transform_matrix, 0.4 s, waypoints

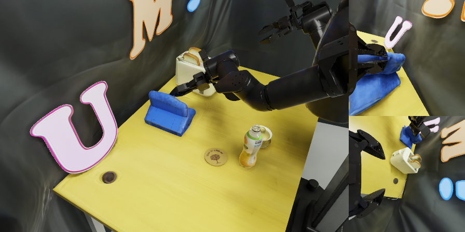R 382 -439 248, 76 31 -57, 37 -93 0, 92. L 589 68 150, 74 51 -44, 1 -65 -76, 9. Camera 107 887 874, 37 -64 -67, -87 -50 0
right matrix: 0.529 0.372 0.763 0.382 0.208 -0.928 0.309 -0.439 0.823 -0.005 -0.568 0.248; gripper: 0.092
left matrix: 0.673 0.007 0.739 0.589 -0.558 -0.652 0.514 0.068 0.486 -0.758 -0.435 0.150; gripper: 0.009

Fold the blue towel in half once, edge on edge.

left matrix: 0.668 0.005 0.744 0.591 -0.509 -0.727 0.462 0.049 0.543 -0.687 -0.483 0.138; gripper: 0.000
